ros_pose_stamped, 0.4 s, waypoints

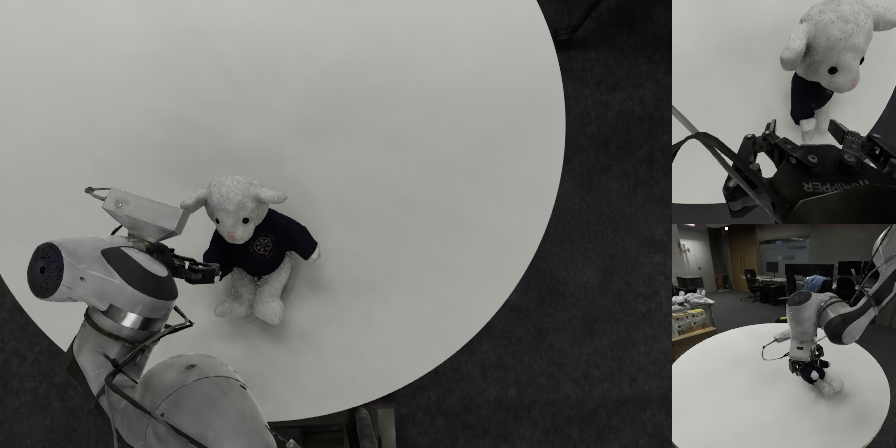R 513 79 137, 9 -34 -94, -35 -89 29, 88. Camera 419 -162 1243, 13 0 -99, -4 -100 0
pose: {position: {x: 0.5126, y: 0.0786, z: 0.1366}, orientation: {x: 0.970, y: -0.170, z: 0.072, w: 0.160}}
gripper: {position: 0.0876}

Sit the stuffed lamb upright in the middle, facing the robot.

pose: {position: {x: 0.5043, y: 0.0814, z: 0.2213}, orientation: {x: 0.969, y: -0.158, z: 0.069, w: 0.174}}
gripper: {position: 0.0873}
